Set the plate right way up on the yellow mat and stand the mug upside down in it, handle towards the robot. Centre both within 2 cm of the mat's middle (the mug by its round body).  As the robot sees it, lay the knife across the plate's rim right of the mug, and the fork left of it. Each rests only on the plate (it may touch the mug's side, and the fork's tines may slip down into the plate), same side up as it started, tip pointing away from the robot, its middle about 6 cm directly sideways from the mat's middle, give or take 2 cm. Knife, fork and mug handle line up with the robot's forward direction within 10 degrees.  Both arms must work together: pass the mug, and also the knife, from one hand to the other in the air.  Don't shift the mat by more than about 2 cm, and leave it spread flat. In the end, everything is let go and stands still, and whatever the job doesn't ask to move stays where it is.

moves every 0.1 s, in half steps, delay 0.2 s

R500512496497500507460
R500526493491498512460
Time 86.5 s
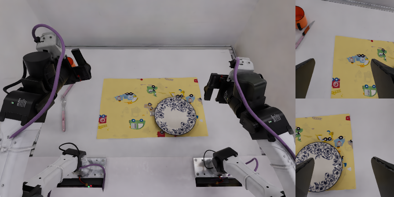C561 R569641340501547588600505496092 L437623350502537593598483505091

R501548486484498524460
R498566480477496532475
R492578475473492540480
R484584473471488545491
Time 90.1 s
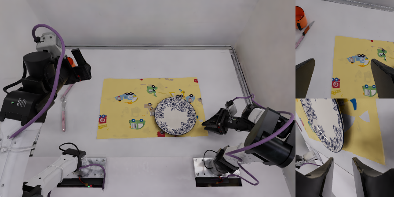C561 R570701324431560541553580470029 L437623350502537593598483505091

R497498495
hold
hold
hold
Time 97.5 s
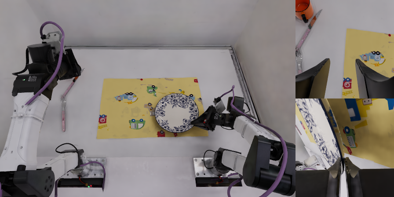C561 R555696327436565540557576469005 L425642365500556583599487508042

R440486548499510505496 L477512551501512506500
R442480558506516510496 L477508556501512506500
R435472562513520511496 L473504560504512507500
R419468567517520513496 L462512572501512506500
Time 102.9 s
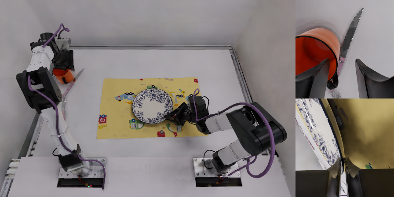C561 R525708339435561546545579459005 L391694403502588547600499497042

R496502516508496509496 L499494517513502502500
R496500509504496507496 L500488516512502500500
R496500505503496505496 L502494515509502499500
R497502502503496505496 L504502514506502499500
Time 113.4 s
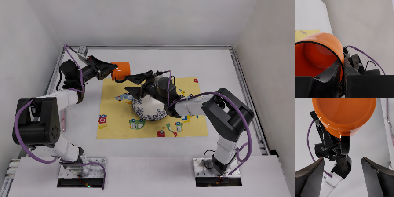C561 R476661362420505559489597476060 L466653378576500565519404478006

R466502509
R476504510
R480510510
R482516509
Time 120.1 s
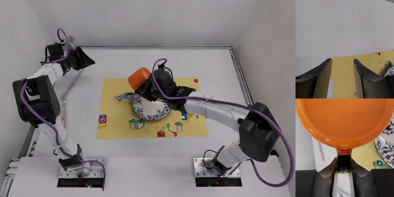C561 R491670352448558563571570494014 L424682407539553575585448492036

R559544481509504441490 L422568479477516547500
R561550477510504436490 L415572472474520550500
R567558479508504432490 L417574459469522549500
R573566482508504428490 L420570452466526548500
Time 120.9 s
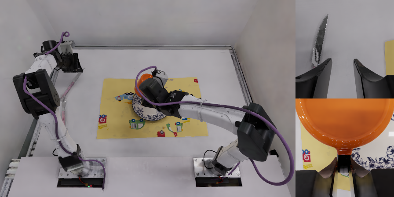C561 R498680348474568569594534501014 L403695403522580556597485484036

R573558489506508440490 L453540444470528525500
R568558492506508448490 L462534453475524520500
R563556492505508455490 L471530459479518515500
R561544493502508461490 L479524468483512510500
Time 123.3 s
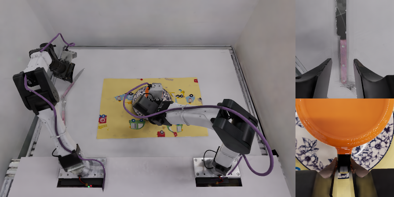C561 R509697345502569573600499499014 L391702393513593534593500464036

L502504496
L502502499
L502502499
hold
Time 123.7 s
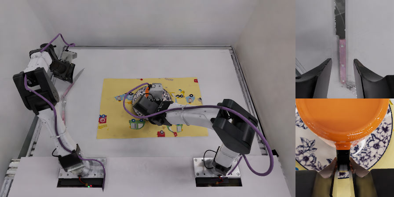C561 R510698345502569573600498499014 L391703392513593533593500464036

R496498500
R496498500
R496498500
R496498500
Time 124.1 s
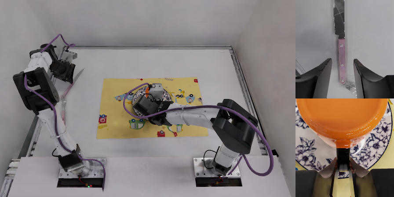C561 R510698345502569573600498499014 L391703392513594533593500464036

R496498500
R496498500
R496498500
R496508500505502501490 L497510499
R495518499511502503490 L494522494
R492528498517504501490 L492530495
R493536500522506501490 L490528499
R491534505524508502490 L487522505
R492528510524510504490 L491522508
R494520513519510505490 L492524507
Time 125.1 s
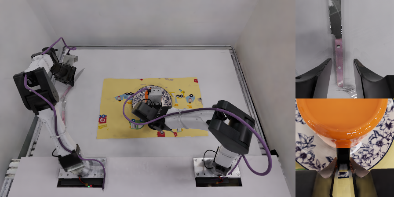C561 R509703343502564577600496501014 L391708390513594532593499464036

R493512516517508506490 L492524507
R497508514513508506490 L492520507
R500512512511506503490 L492518507
R501516509508506502490 L494516506
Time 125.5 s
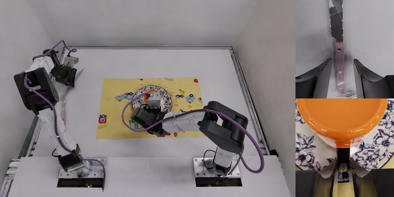C561 R508706343502559581600497499014 L391711390513594532593499465036

R502518508505506501490 L494512506
R503520505504504500490 L494510506
R505514504504504500490 L494510506
R505512504 L494510506
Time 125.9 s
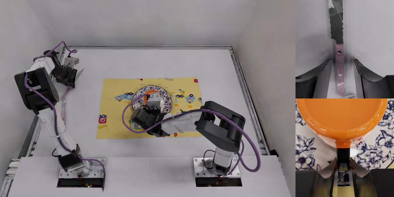C561 R507707344503558582600498498014 L391712390513594532593499465036

R507510503 L494510506
R507510503 L494510506
R507510503502504499522 L494510506503502501464
R507510503502504499522 L494510506503502501464
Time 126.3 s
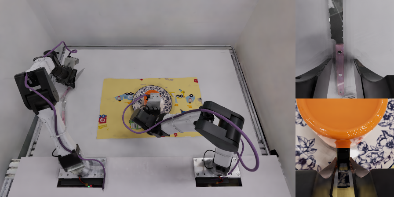C561 R507707344502557582600499498014 L391712390513594532593499465036

R507510500502504499521 L495510503502502499477
R508518493 L498510501500502500489
R508520490492498495500 L498510501500502500489
R507518489492498495500 L498510501500502500489
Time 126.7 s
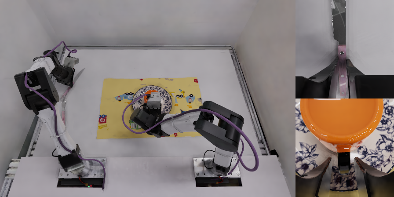C561 R507706346504553584600501495035 L390712391513594533593500464012

R504514491493496497500 L498510501
R502510492493496497500 L498508501
R502510492493496497500 L498508501
R499506494495498499500 L498508501
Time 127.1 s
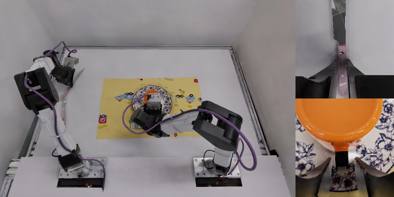C561 R508708345505554584600499495035 L390712391513593533593500464012

R499506494 L498508501
R498504497 L498508501
R496500498 L498508501
R496498500 L498510501
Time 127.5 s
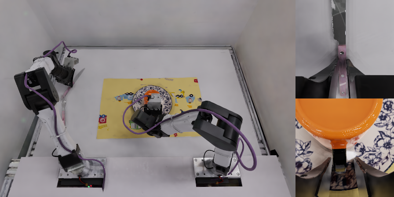C561 R509709344505556583600498495035 L390712391513593533593500464012

R496498500 L498508501
R496498500 L498510501
R496498500 L498510501
R496498500 L498508501
R496498500 L498508501
R496498500 L498508501
L498510501
L498508501
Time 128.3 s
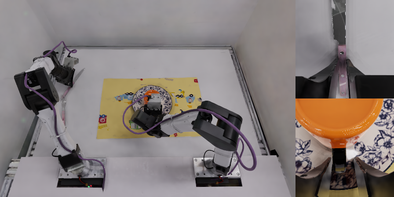C561 R509709344505556583600498495035 L390712391513593533593500463012

R496488486 L504504514
R498476473 L508498528
R492464460503498501500 L511480538
R491452454 L516464542
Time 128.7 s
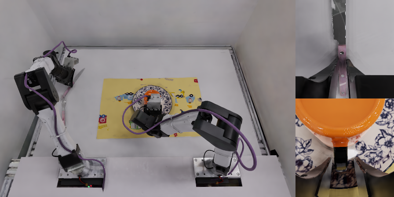C561 R507709343504557582600498496035 L390712391513593533593500464012

R500500500500500500500 L500500500500500500490
R500500500500500500500 L500500500
R507508508 L503500482
R507504500 L507510480
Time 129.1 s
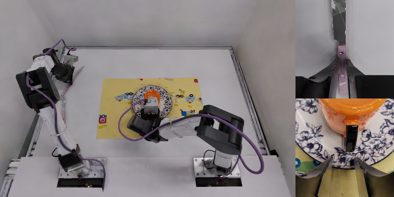C561 R505706338502557582600499498035 L389712395513593536593501463012

R507502500 L507510480
R507502500 L507510480495500499490
R507502500 L507510480493500497490
R507502500 L507510480493500497490
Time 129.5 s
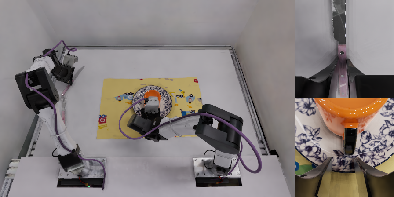C561 R505707339503557582600499498035 L389712395512592537593502463012

R507502500 L507510480492500498490
R505502501 L507510480492500498490
R507502500 L507510480492500498490
R507502500 L507510480492500498490
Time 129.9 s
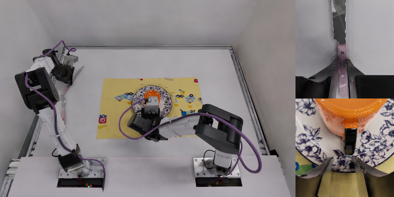C561 R505707339502557582600499498035 L389712395512592537593502463012

R505502501 L507510480492500498490
R507500500 L507510480492500498490
R504500500 L507510480492500498490
R503500498 L507510480492500498490
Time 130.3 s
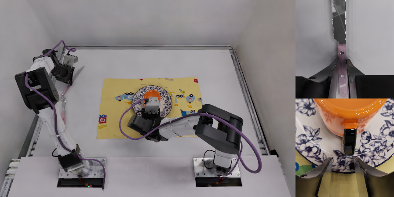C561 R505707339502557582600499498035 L389712395512592537593502463012

R502486485 L508492481492500498490
R501474474 L506472483492500498490
R482456462503496498509 L508444481492494498490
R455440452510494501509 L510418482491490496490
R432432452514492503507 L533406485493484497490
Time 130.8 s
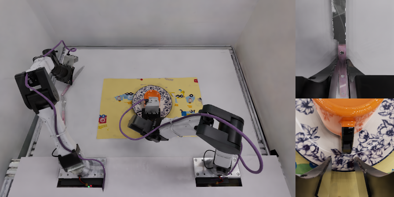C561 R506706337503557582600496499038 L389712394513592536593502463012

R419426455516492507500 L555398495497480499490
R426424470522498505500 L578400490500476500490
R431426486525500503500 L595392492501476502490
R433430493526500501500 L604386491503474501490
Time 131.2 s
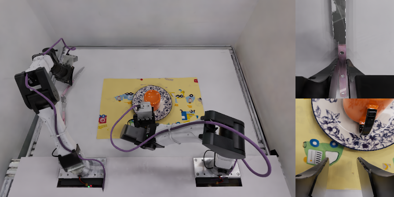C561 R495697327494555583600498508044 L393709392513594531595497468012

R432428499526498501500 L600390491505472501490
R452440505522502501500 L566410489505474501490
R452440517523500500500 L563418481503472501490
R450440525523498500500 L568416480503472501490
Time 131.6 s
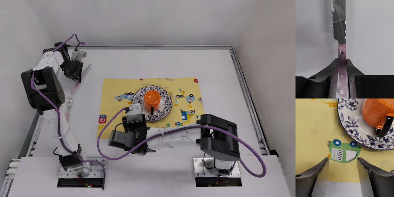C561 R484689325491549587599498512044 L409702392511594531596497473012

R438432533525496499500 L580410478503470501490
R446440527523498503500 L566412481505476501490
R448440534522500505500 L572408476507476500490
R452442540520500507500 L569410468505474501490
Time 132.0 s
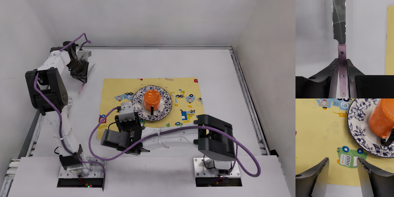C561 R478684327488544589599494516044 L418699390509595530598497481012

R444440547520498507500 L575410457505470501490
R454446539519500508500 L555416467505474501490
R456448540518502510500 L561414461505474501490
R459450536517502509500 L558416453505472501490
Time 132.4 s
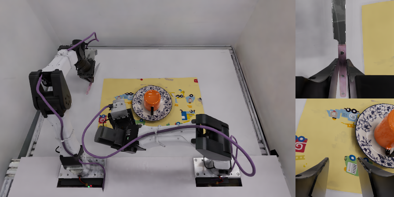C561 R473679330485540590598492520044 L429695387507595530599497488012

R454448539518502510500 L566414442504470500490
R462452534516504511500 L549420450505474501490
R466454532514504512500 L554416449507476500490
R467454531513504511500 L551420441507474500490
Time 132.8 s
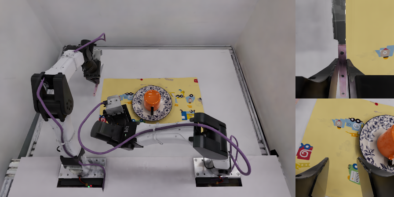C561 R469676333483537591597490522044 L438691381505596529600496496012

R465454531513504511500 L550424432504472500490
R467456531512504512500 L551418425504470500490
R472462526512506512500 L553418429507472500490
R477466523510506513500 L540426439505474501490
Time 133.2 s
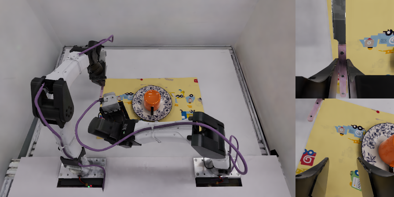C561 R466674335481535592597489524044 L446687374503596529600496503012

R478470518510506513500 L531434442505476501490
R483472517508506514500 L524438451505476501490
R484472516508506514500 L520442451505478501490
R486474515507508512500 L513442460505482501490
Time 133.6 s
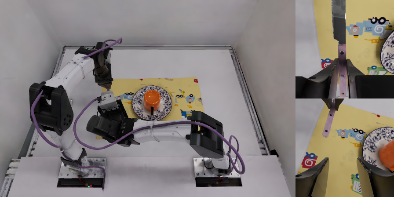C561 R465673336481533592596489524044 L453683368502596529599495510012

R486474515507508512500 L512444462505484501490
R489478513506508510500 L507446465505486501490
R493484509505506509500 L507448465507486503490
R499490505503504505500 L508444467508486502490
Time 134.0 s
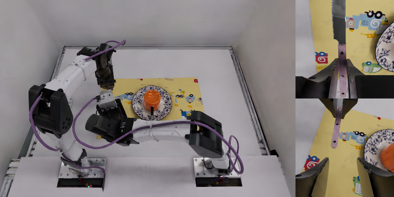C561 R463671337481531593597491523044 L456681364500596527599495514012

R498496501 L505446469508488502490
L503446470508488502490
L501448471508488502490
L500452472508490502490
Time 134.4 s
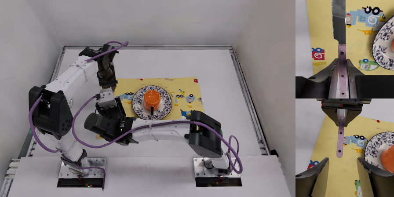C561 R463669338482529594598493521044 L458680362500596527599495516012

L497452476508490502490
L494454478508492502490
L493454481508492502490
L493454481508492502490
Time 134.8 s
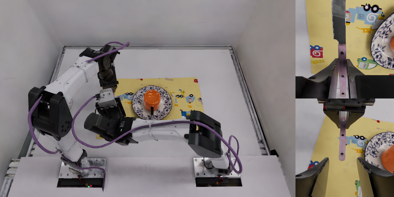C561 R463669338482529594598493521044 L459680361499596527598496517012

L493454481508492502490
L495456484508494502490
L497466490507496500490
L498482497
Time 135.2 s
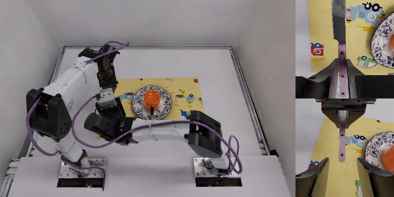C561 R463669338482529594598493521044 L459676359498596529598496519012

L499494503
L501500506
L502500508
L502500508
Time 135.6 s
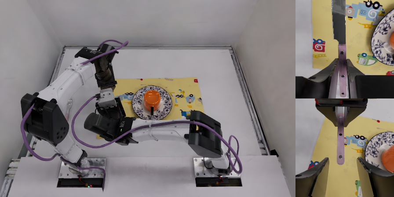C561 R463669338482529594598493521044 L458674358497595530598496521012

L502500508
L502498508
L502498508
L504500507
L503502505
L502504503
L502504503
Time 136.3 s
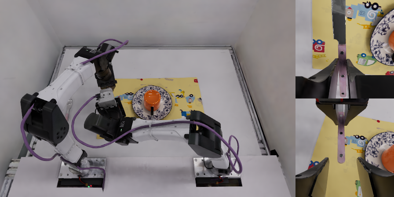C561 R463669338482529594598493521044 L458673359498595531598496521012

R497508507497498499500 L502504503
R493516511494498501500 L504504502
R493516511494498501500 L501504502
R494518513
R496518512
R493514509
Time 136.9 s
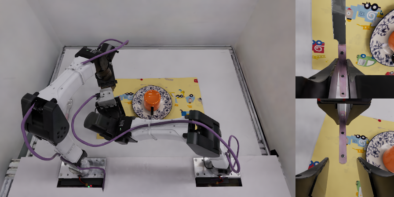C561 R462671339482531594598493521044 L458674359498595531598496521012

R495514510
R493516511
R493512511
R493514511
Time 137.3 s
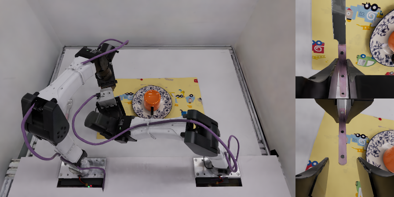C561 R462673340483532593598492521044 L458674359498595531598496521012

R495514510
R496512509
R497510507
R499510505
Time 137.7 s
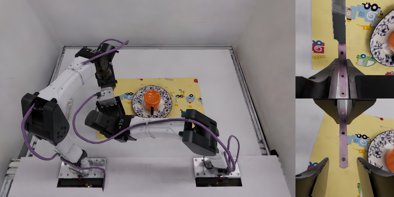C561 R462674342482531593598494520044 L458674359498595531598496521012

R499512503
R499512503
R499512503
R501512502499496498460
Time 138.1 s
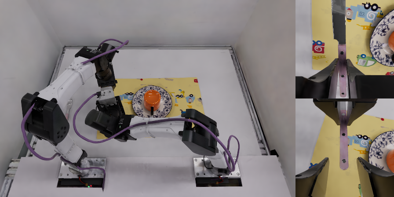C561 R461674342482531593598495521044 L458674359498595531598496520012

R503512501498498497460
R503508501498498497468
R502504499499498498489
R502504499499498498489
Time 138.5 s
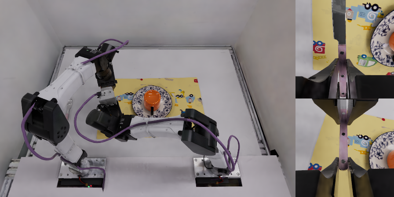C561 R461675342481531593598495521012 L458674359497595531598496520012

R502504499499498498489
hold
hold
hold
